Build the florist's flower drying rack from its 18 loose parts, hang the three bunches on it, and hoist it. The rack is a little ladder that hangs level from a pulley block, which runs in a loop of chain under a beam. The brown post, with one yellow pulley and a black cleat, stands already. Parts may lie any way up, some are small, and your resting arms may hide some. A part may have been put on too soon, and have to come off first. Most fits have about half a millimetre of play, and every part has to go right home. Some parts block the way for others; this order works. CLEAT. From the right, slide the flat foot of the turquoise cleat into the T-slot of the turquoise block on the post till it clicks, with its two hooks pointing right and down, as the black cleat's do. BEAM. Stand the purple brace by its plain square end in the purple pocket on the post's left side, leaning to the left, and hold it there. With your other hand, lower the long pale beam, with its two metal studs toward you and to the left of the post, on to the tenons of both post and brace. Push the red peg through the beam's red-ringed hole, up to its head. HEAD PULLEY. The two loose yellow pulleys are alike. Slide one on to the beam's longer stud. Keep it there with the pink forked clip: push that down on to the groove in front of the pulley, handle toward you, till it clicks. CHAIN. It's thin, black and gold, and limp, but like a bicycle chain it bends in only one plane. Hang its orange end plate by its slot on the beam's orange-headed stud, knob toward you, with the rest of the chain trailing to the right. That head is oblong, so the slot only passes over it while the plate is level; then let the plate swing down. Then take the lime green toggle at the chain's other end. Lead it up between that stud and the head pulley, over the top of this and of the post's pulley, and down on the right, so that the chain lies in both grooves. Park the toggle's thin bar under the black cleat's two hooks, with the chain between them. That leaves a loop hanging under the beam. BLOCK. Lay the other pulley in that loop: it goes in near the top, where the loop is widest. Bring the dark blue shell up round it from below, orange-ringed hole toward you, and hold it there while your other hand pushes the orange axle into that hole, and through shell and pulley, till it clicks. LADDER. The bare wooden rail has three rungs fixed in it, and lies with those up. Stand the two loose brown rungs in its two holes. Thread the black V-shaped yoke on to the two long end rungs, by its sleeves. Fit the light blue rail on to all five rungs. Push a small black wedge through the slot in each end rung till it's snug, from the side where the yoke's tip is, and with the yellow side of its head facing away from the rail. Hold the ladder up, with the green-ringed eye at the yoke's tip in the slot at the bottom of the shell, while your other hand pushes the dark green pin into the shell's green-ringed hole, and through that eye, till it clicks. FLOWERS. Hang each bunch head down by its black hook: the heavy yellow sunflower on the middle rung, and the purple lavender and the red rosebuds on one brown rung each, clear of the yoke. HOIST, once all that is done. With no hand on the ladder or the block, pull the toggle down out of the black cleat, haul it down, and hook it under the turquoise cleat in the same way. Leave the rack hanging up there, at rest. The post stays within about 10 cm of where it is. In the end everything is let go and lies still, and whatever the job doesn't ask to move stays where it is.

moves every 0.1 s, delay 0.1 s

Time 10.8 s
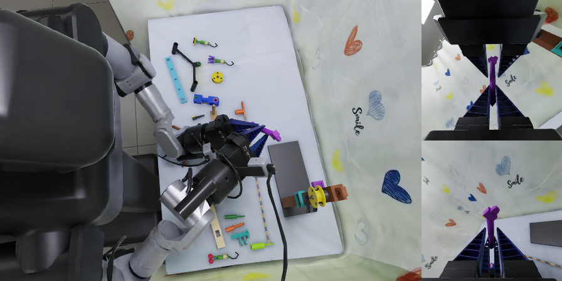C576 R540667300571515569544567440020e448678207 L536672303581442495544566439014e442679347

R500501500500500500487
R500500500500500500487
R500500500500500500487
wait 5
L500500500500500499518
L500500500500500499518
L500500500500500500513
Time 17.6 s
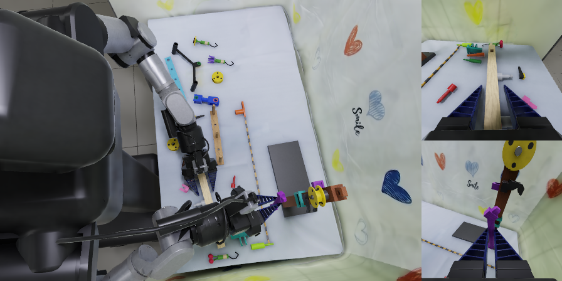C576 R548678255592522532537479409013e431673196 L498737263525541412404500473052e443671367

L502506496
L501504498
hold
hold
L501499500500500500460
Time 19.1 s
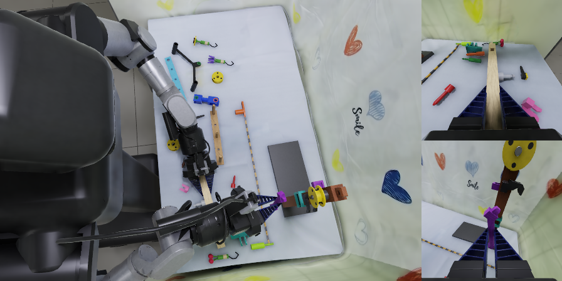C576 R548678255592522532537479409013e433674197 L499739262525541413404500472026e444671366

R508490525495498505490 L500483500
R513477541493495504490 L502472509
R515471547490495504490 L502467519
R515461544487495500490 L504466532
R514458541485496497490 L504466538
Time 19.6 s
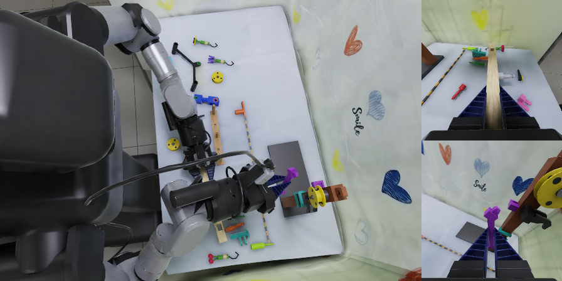C576 R554670270588535532543469415013e456676207 L499728268525542413404499472026e447663376

R512457530485498493490 L506467543
R509457522485499490490e549477519 L506467543
R509463510486502488490e538478509 L506467542
R509467503487504486490 L507466541
R508481497491506489490 L507469533
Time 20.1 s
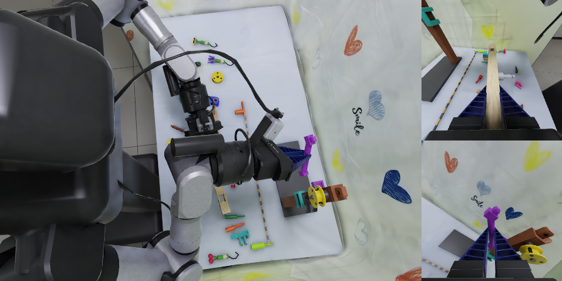C576 R560648280594527522534440427013e481668219 L502711291525542413404499472026e440649390

R508490493494507491490 L507472526
R507495492495507492490 L505475520
R505498495497505495490 L507473517
R503502497498503497490 L507469515500501499490
R503502497499503498490 L507470514
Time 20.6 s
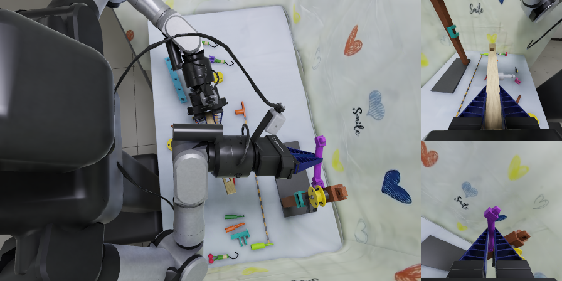C576 R563642276599514508516430430013e484666221 L505697304525542413404499472026e437638397

R502503499 L509470510500502499490
R501502500500501499490 L510467507
R500502500 L511466507
R500503501 L509467504500502499490
R500502501 L510466501
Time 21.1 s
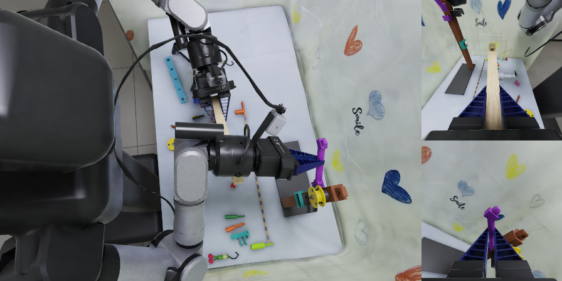C576 R564643275599511506512429430013e483666221 L510681308523541412403500474026e438628400

L512464501
L507477501
L506478500500502499490
L508470500
L513463502
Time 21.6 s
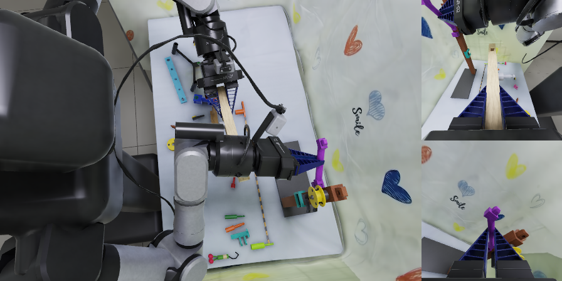C576 R564643275599511506512429430013e483666221 L513668309521541411403499477026e441622401

L508478502500501499490
L508478501
L510470501500501500490e510486498
L512464502
L508479502
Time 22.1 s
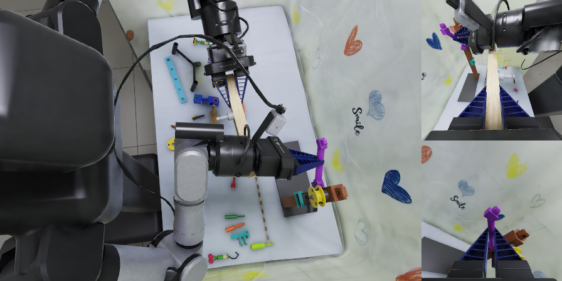C576 R564643275599511506512429431013e483666221 L518652309519542411402499479026e446616400

L511475500499501499490
L514466501
L517460501
L521461499499500498490
L524461496
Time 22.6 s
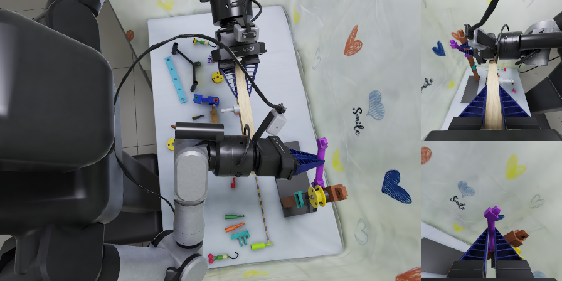C576 R564643275599511506512429430013e483666221 L522639310515543411402498482026e452612398

L521468496
L522474494499500498490
L526478490
L522481491
L522488488
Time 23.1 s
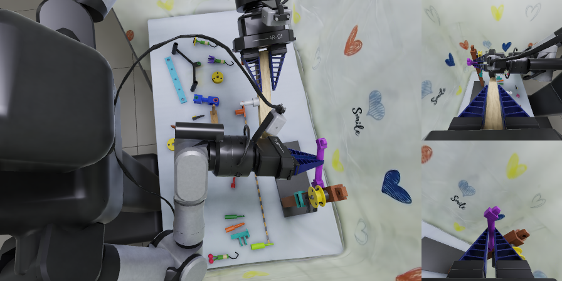C576 R564643275599512506512429431013e483666221 L533625306516542410402500482026e464611392

L528494483
L528494482
L528495482
L529498481
L527500482
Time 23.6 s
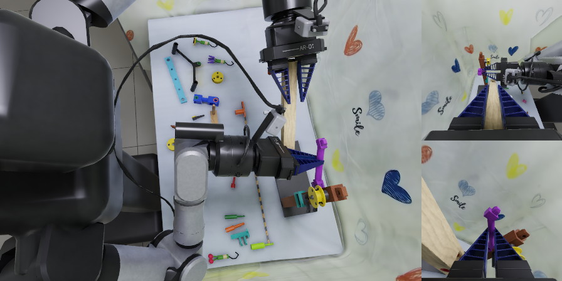C576 R564643275599512506512429431013e483666221 L547623297516541410402500482026e477611382

L518499489
L515501492
L515503492
L514504492
L512503494
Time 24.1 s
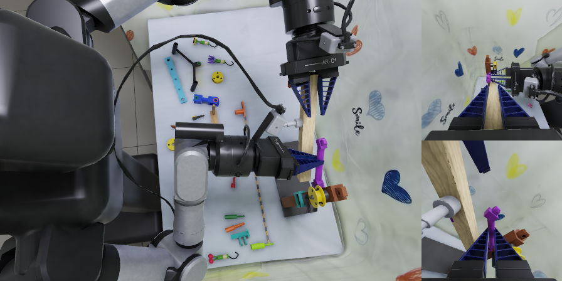C576 R564643275599512506512429431013e483666221 L556624291516541410402500482026e485611373

L509502495
L507501496e505493491
L504500498e503493495
L504500499
L504500499
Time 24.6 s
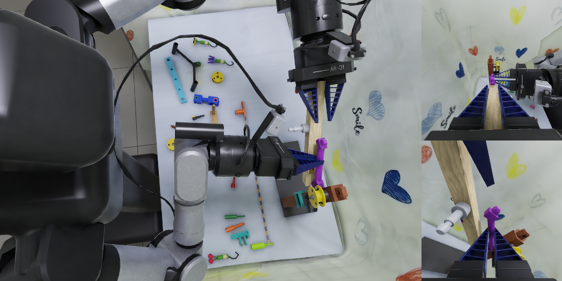C576 R564643275599512506512429431013e483666221 L560626289516541410402500482026e487610369

L504501497
L504501497
L503500498
L502500499
L503501498
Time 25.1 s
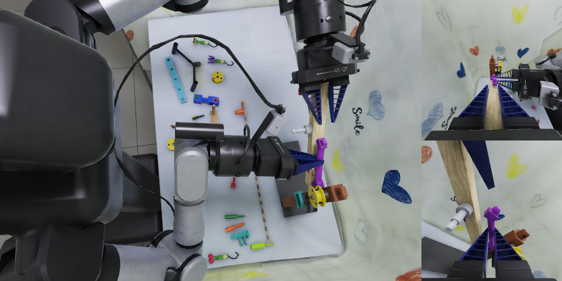C576 R564643275599512506512429431013e483666221 L561626289516541410402500482026e488610367

L502500498
hold
hold
hold
L499499505
L499500510
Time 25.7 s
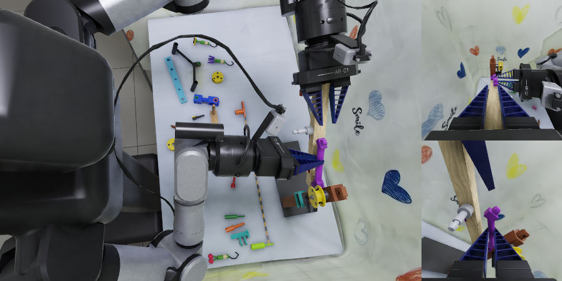C576 R564643275599512506512429431013e483666221 L562627288516541410402500482026e488610367

L498502518
L496503522
L492506528
L488508530
L486512530
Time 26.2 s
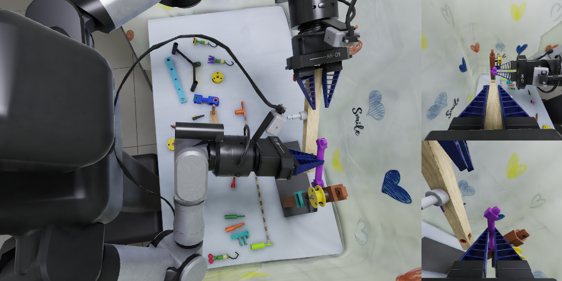C576 R564643275599512506512429431013e483666221 L560628298516541410402500482026e486610371

L484514528e483502521
L489510518e489498513
L489516514
L483521514
L480528514
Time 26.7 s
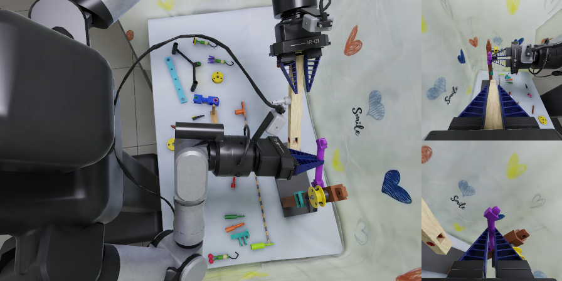C576 R564643275599512506512429431013e483666221 L552636311516541410402500482026e477613382

L480528509
L486518504
L487518502500499500490
L484524501
L484523502
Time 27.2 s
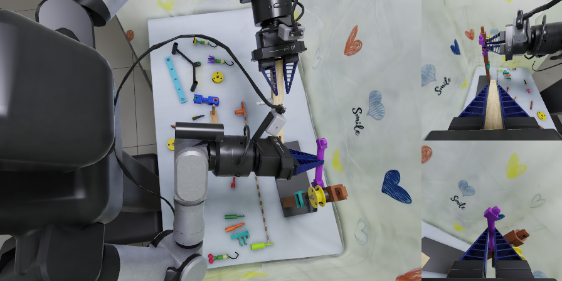C576 R564643275599512506512429431013e483666221 L545648314518541411402501481026e468617389

L484521499500499501490
L482524497
L484520497
L484518494500499500490
L481522491
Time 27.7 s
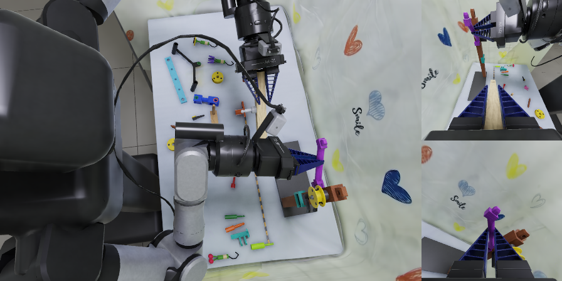C576 R564643275599512506512429431013e483666221 L537659314519542411402500479026e461621394

L483518492
L483516490500499501490
L480519485
L481516488
L483512486
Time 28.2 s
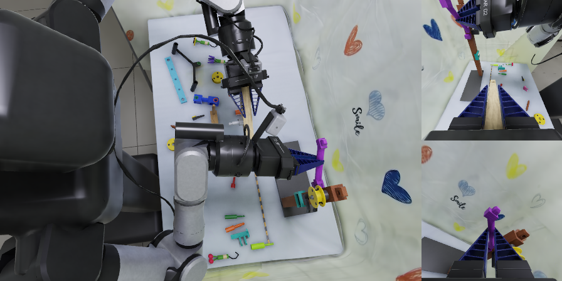C576 R564643275599512506512429431013e483666221 L528668308520541411403500478026e455623396

L482514481500499500490
L481512482
L482511483500499500490
L480513479
L479512481
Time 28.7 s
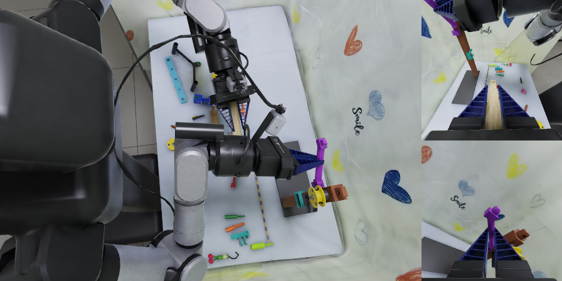C576 R564643275599512506512429431013e483666221 L520675299523541412403501475026e452624397

L481511481
L480513477500499501490
L481510479
L482509479499500500490
L481512476
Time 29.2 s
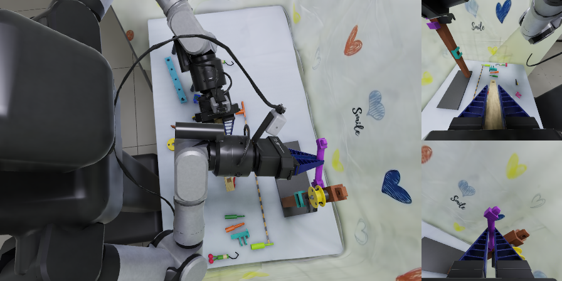C576 R564643275599512506512429431013e483666221 L511681289524542412403500474026e453626396

L482510480
L486510479497500499490
L487514474496499498490
L487510481
L492510481496501500490
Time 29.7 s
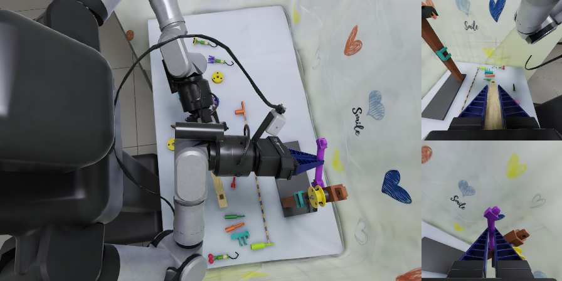C576 R564643275599512506512429431013e483666221 L504687278525538411404501473026e458630393

L494514474493500498490
L494517471492499498490
L497515475492499498490e482549482
L499510483495500499490
L500509487496499501490
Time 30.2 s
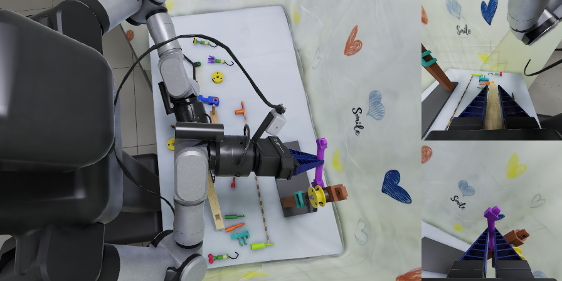C576 R564643275599512506512429431013e483666221 L501693266526527407403502474026e455647386

L500508487495499499490e481530484
L498508488496499499490e479529484
L501506491497499500490
L501504492497500500490
L500503495
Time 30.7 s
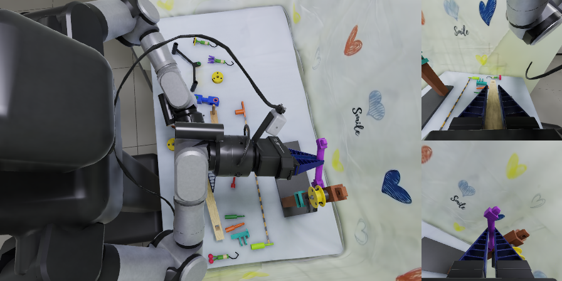C576 R564643275599512506512429431013e483666221 L501698259526520406404501473026e447661379

L500503496498499500490
L500503495
L499504494498500500490
L500502496
L500501498
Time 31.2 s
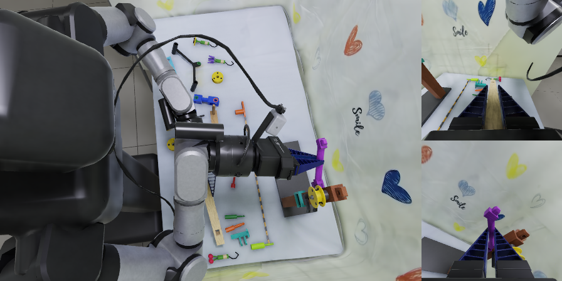C576 R564643275599512506512429431013e483666221 L501699256526517405404501473026e444665375

L500500498499499500490
L499500497
hold
hold
hold
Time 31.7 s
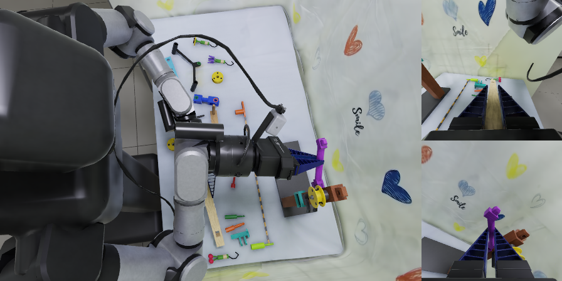C576 R564643275599512506512429431013e483666221 L500700256527516405404501473026e443667373

L502506495
L503513489
L503517491
L502517495501500501490
L501517502503500502490
L498518507505500502490
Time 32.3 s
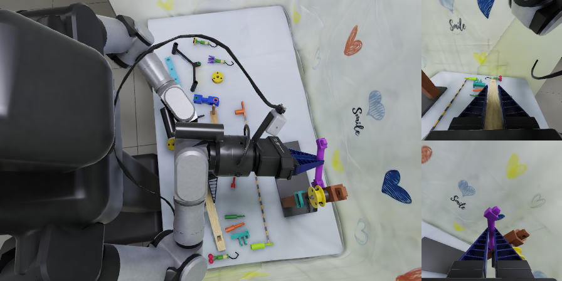C576 R564643275599512506512429431013e483666221 L502706252527517405404500473026e442671368

L496521510506500501490
L496520509505501501490
L497520508505501501490
L497520509506500501490
L497520508506500502490
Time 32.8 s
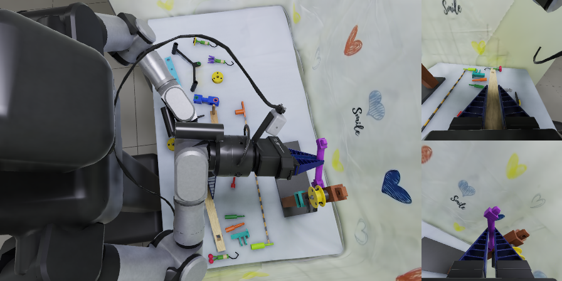C576 R564643275599512506512429431013e483666221 L500716256526526407404500473026e443669369

L497520507505501502490
L498520507505500501490
L497520506505500501491
L497520506505501501500
L498521506505500502500
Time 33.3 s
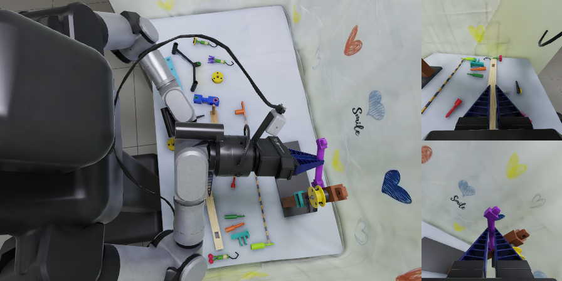C576 R564643275599512506512429431013e483666221 L499725259526535410404500473013e446668370

L500500500500500500500
L500500500500500500500
L500503501
L499504501
hold
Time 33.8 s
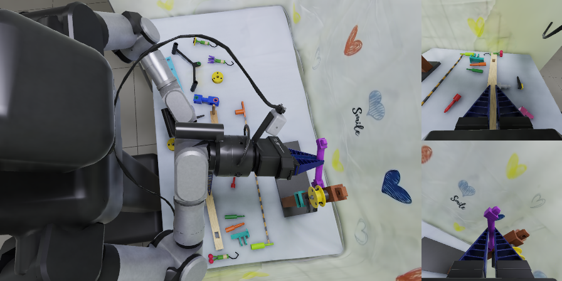C576 R564643275599512506512429431013e483666221 L499728260526537411404500472013e447668370

hold
hold
L501505500503502501514
L502509499505504501514
L503510500506505500523
L502511500506504501516
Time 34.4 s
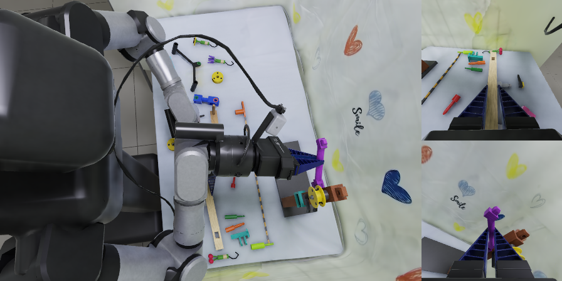C576 R564643275599512506512429431013e483666221 L500731260522541412403500476030e451667369

L502511500504503500510
L501511501
L500510500
L500508501
L500507501
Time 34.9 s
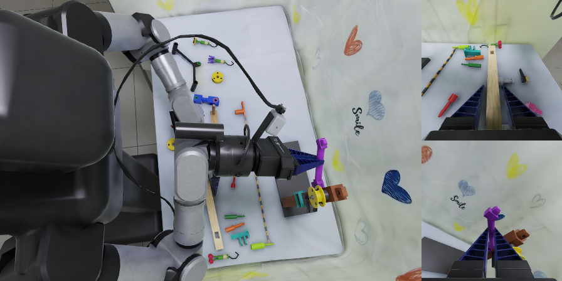C576 R564643275599512506512429431013e483666221 L500736260519546413402501479043e454667367

L500507501
L500507501
L500506501
L500503500
hold
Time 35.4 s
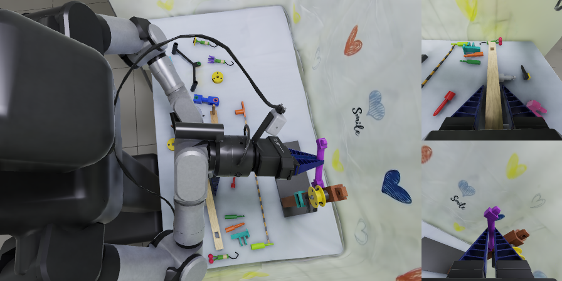C576 R564643275599512506512429431013e483666221 L500739260519546413402501479043e452669365

L500500500500500501469
L500500500500500501469
L499500500500500500482
L499500500500500500487
L499500500500500500487
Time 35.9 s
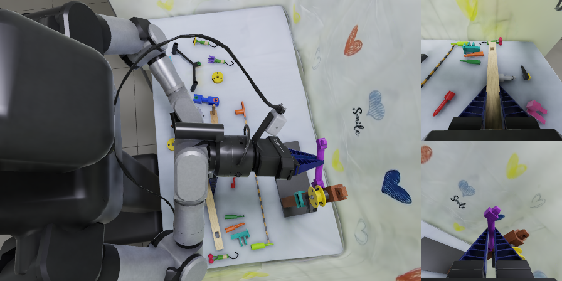C576 R564643275599512506512429431013e483666221 L500739260519546413402500479026e453668365

L499500500500500500487
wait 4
L500494500
L500487500
L501476503
L501469506
L500462517500499499490
L497457526499498499490
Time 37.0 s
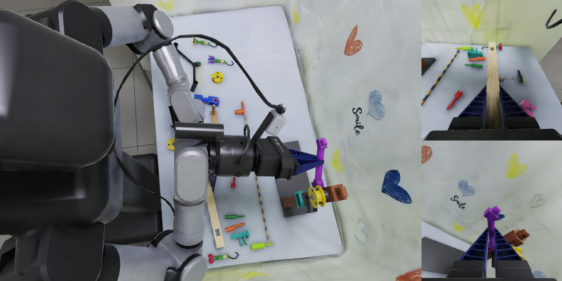C576 R564643275599512506512429431013e483666221 L500731262519546413402499478026e457662371

L496457530499498498490
L496457529498498499490
L497468520
L499480511499498500490e499481511
L500489505e505485505
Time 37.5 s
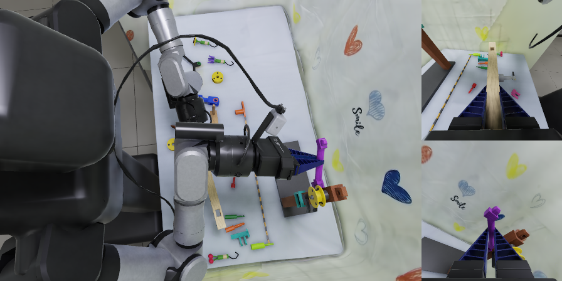C576 R564643275599512506512429431013e483666221 L499711277524545414404500473026e457643388

L500494503
L501497501
L502498500
L501498499
hold
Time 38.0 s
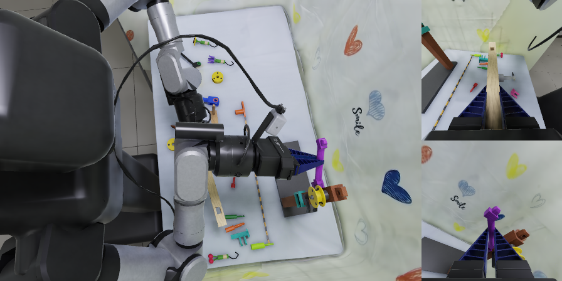C576 R564643275599512506512429431013e483666221 L499709279524545414404499472026e458639390

hold
hold
hold
L508493510500497499490
L516487520499495499490
L519484525499494499490e472501512
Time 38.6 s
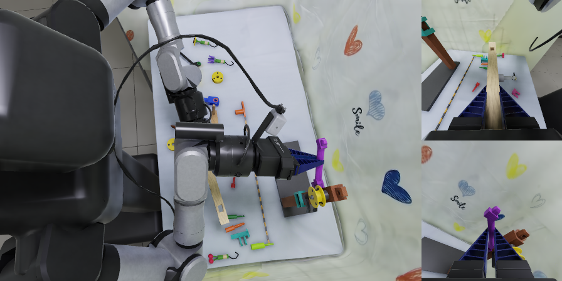C576 R564643275599512506512429431013e483666221 L500707280526544414404500471026e457638390

L519483526498492500490
L519483525499493499490
L511490515499496500490
L511489515499496500490
L515486521499494500490
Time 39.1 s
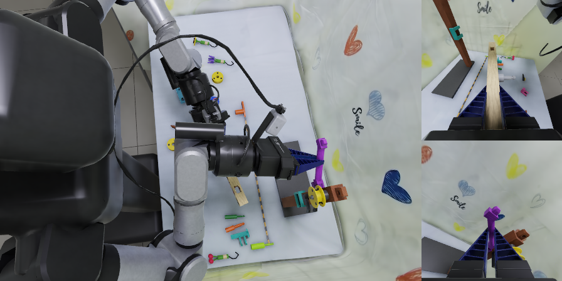C576 R564643275599512506512429431013e483666221 L509699292535542417408501461026e446637395

L520484526499493499490
L511490515499496499490
L512491517500496500490
L516487522499495500490
L521483527499493499490
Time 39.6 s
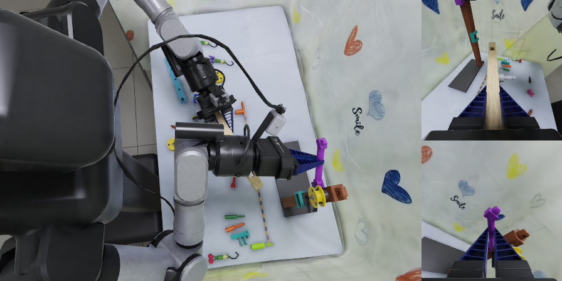C576 R564643275599512506512429431013e483666221 L517692303544540420412501452026e441633398

L512491517500495500490
L515485520500495500490
L522476529499493499490
L528467532499492498490
L524466527499493499490
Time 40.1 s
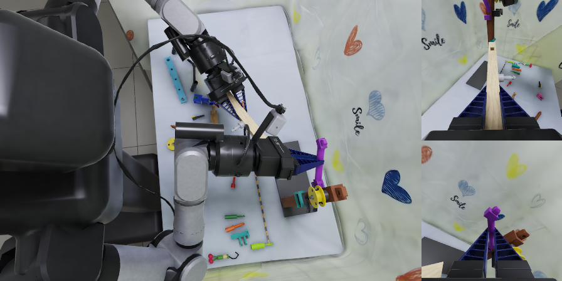C576 R564643275599512506512429431013e483666221 L527681316553539425418501442026e437627400

L522460520499494499490
L521456516499495499490
L519450509499497499490
L517449505500498499490
L516447504500499498490
